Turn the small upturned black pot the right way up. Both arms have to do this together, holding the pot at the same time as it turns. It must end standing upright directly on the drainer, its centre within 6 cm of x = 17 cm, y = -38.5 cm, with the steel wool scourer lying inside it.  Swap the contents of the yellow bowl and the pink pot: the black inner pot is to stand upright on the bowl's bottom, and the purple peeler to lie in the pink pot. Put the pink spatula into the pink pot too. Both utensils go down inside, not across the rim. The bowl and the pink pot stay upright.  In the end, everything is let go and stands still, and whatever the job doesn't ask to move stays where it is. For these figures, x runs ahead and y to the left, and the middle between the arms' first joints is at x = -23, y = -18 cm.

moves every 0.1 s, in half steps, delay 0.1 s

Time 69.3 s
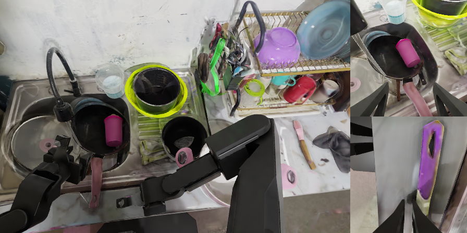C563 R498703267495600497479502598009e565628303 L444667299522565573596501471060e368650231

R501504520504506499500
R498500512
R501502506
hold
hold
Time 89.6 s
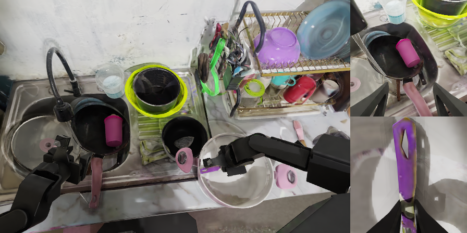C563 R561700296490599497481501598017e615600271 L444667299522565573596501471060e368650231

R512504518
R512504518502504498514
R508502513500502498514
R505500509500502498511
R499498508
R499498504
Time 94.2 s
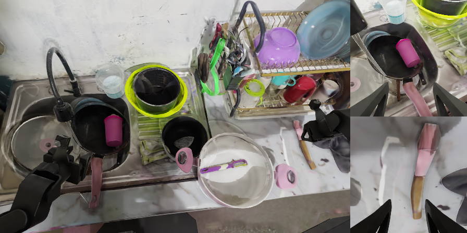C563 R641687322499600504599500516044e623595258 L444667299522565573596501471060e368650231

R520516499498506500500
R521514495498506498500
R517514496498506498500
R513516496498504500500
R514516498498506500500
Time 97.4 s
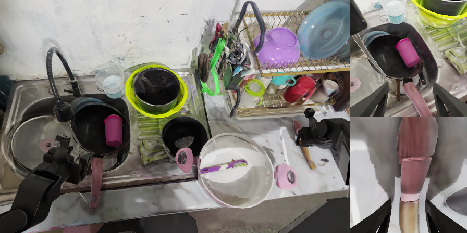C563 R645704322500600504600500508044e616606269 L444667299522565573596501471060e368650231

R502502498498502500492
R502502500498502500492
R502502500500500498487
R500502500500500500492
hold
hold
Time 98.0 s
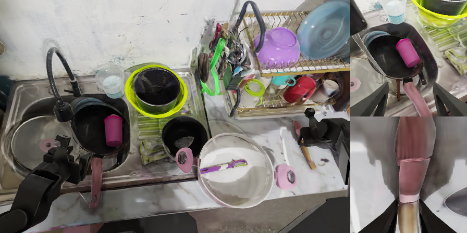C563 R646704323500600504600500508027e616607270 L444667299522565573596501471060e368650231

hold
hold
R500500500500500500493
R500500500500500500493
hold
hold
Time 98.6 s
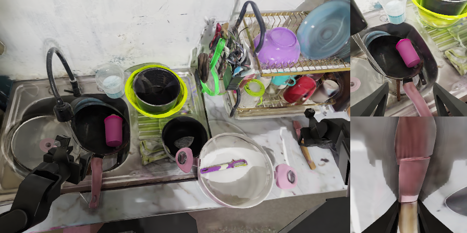C563 R646704322500600504600500508023e616607270 L444667299522565573596501471060e368650231

hold
hold
R502500500500500500490
R500500500500500500490
R502500500500502500491
R500500500
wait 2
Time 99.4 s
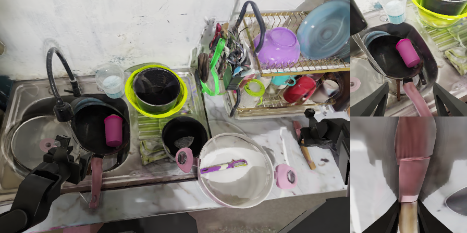C563 R645704322500600504600500508022e617606269 L444667299522565573596501471060e368650231

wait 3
R499460492500498500490
R498422484500494500490
R478390485505478505490
R451394489505464507490
R425412500505456511490
R422416511508452513490
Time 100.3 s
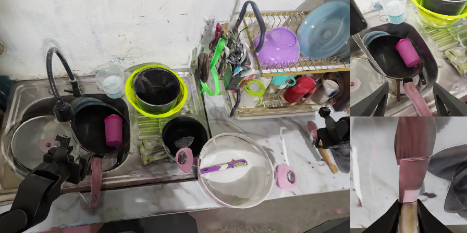C563 R650686315504600499598496518022e623595256 L444667299522565573596501471060e368650231

R426418510509452509490
R437418503507456507490
R426432496507454507490
R418444496509454505490
R403460488507454507490
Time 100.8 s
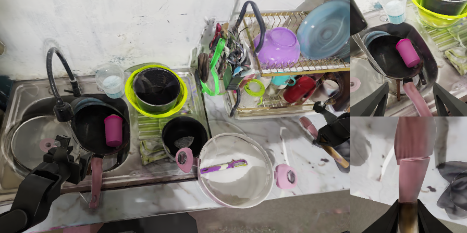C563 R639671312501600499586500551022e627590246 L444667299522565573596501471060e368650231

R399472488507454505490
R416480492505464505490
R414480492507466505490
R409480487507462505490
R415480486507464507490
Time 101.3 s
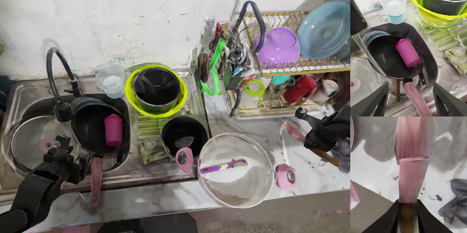C563 R625669308500600499570501572022e628589241 L444667299522565573596501471060e368650231

R415480488507464505490
R409478483508462503490
R415478486507466505490
R413478486507464505490
R412478481508460503490
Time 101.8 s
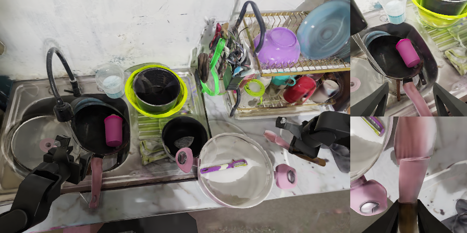C563 R611669303499600498551502586022e628589239 L444667299522565573596501471060e368650231

R416478482507464505490
R414478482507464505490
R410478481508460503490
R415478484507462505490
R411478483507462505490
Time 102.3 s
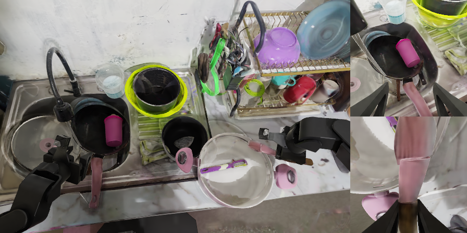C563 R598669298498600497530503595022e628589239 L444667299522565573596501471060e368650231

R406478481508458503490
R412478481505462505490
R412480479505462505490
R409482475508458503490
R415484474505460505490
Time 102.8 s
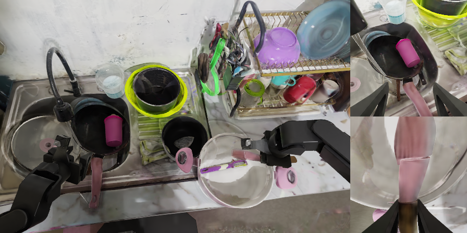C563 R584669295498600497508503600022e627590244 L444667299522565573596501471060e368650231

R421504473503468505490
R429528472506472503490
R423540459499468504490e488524539
R438554455495476505490e489530535
R453556473501486506490
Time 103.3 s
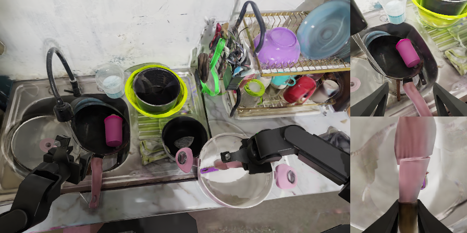C563 R572676291499600498489502599022e625592252 L444667299522565573596501471060e368650231

R467534479501490504490
R469540477499488504490
R476548482499490504490
R481548475495492503490
R490524486
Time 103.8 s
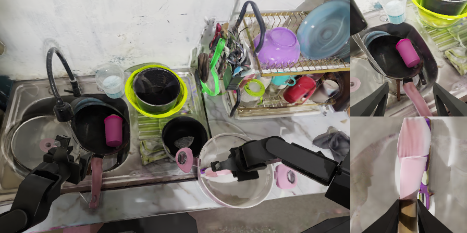C563 R567689290497600499484500599022e623598258 L444667299522565573596501471060e368650231

R495518495
R496522499
R498528498
R502518498
R502514502
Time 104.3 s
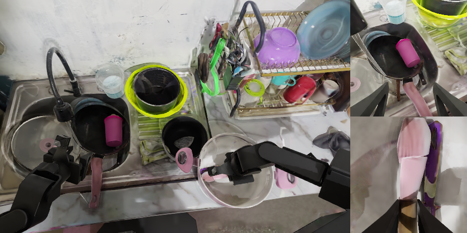C563 R566695288496600499483501598022e621601261 L444667299522565573596501471060e368650231

R502514502
R500516500
R502516500
R500518500
R500514500
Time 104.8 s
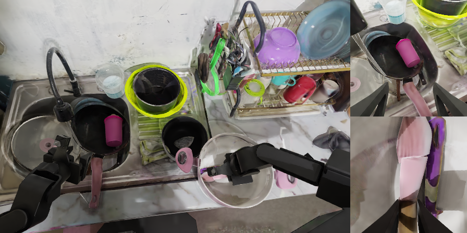C563 R566698289497600499483500599022e621602262 L444667299522565573596501471060e368650231

R498506498
R496502497
R496502497
R496502499
R496502499500498500514
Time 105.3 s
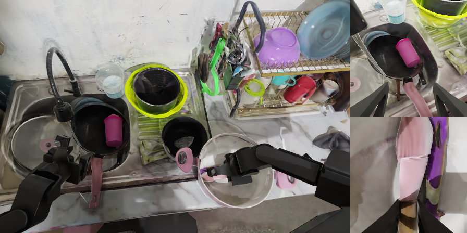C563 R566699289497600499483500599022e620602263 L444667299522565573596501471060e368650231

R496500497500500500512
R498500498500500500509
hold
hold
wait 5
R498466498
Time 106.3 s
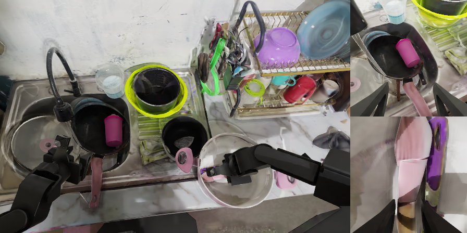C563 R566700289497600499483500599033e620602263 L444667299522565573596501471060e368650231

R498432498
R494396513506498503500
R480374515509496507500
R482370516510496514500
R493372509510496516500
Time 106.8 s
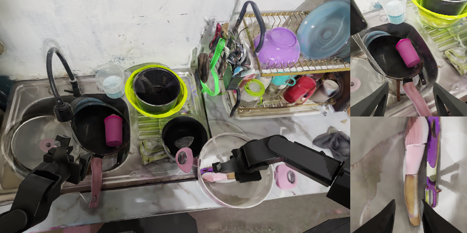C563 R568683287498600494486506599033e624596255 L444667299522565573596501471060e368650231

R513378508509502520500
R522382505508502527500
R519426511510504516500
R513468524512506504500
R501488520506502501500
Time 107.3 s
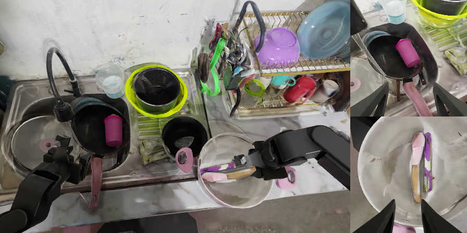C563 R571661284483598494486504599033e628589239 L444667299522565573596501471060e368650231

R503488523506502499500
R501488520506502501500
R499488520506502501500
R501488520506502501500
R500492512
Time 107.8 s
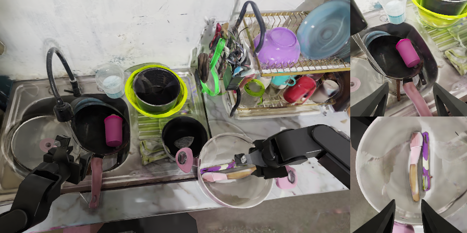C563 R572660286483598496486502599033e628589239 L444667299522565573596501471060e368650231

R501496506
hold
hold
hold
hold
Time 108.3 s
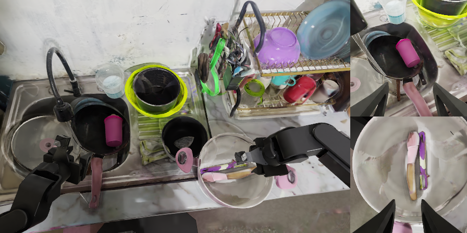C563 R572660287483598497486501599033e628589239 L444667299522565573596501471060e368650231

hold
hold
hold
hold
hold
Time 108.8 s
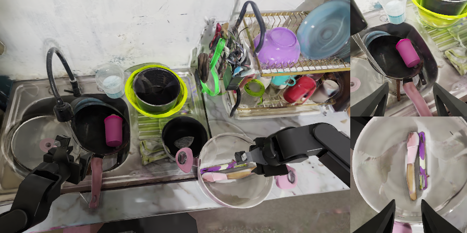C563 R572660287483598497487501599033e628589239 L444667299522565573596501471060e368650231

hold
hold
hold
hold
hold
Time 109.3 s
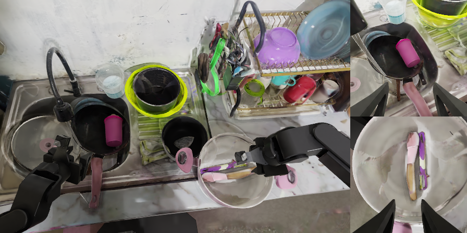C563 R572660287483598497487501599033e628589239 L444667299522565573596501471060e368650231

done
